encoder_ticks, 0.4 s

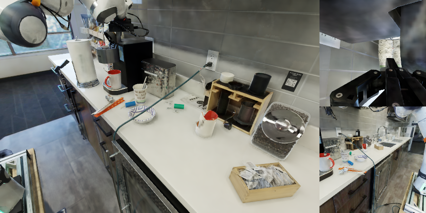R joints 12 32 21 -67 33 145 -56, 766 450 414, 44 74 -52, -86 50 -2, 0. Camera 248 -580 519, 54 66 -53, 78 -63 2
2185,2415,2282,1288,2422,3701,1406,0

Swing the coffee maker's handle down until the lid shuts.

2198,2360,2274,1201,2424,3762,1445,0
